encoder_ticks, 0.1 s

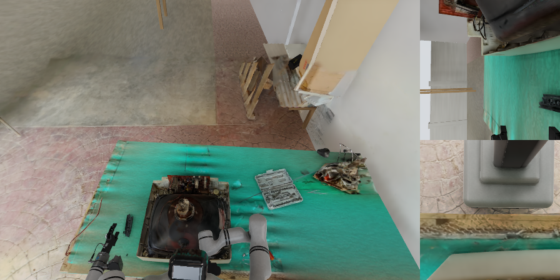R joints 70 103 -145 -106 -117 -88 100, 200 -47 93, 4 0 -100, -5 100 0, 20. L joints 35 -84 116 81 153 -34 -106, 290 443 131, 94 3 -33, -33 -1 -94, 61. Camera -59 -62 1310, 65 3 -76, 6 -100 2
2840,3216,397,837,716,1047,3182,20,2443,1096,3373,2972,3784,1665,838,61

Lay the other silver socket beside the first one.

2817,3234,364,868,683,1079,3168,22,2443,1096,3373,2972,3784,1665,838,62
